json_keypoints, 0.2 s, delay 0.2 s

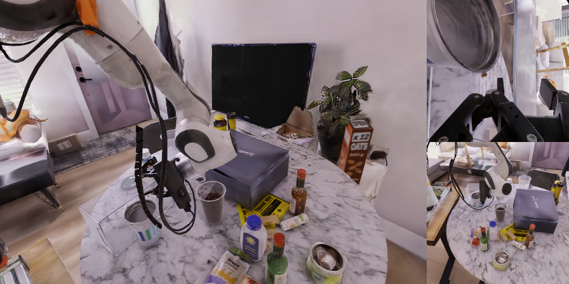R 410 139 150, -49 75 -45, -4 49 87, 50. Camera 160 -411 579, 66 59 -47, 62 -78 -9
{"arm": {"points": [468.3, 48.9, 204.1, 411.1, 121.3, 119.7, 408.2, 156.0, 180.7]}}

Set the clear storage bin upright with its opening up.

{"arm": {"points": [468.0, 61.2, 215.2, 410.3, 138.5, 139.3, 408.2, 163.5, 183.5]}}
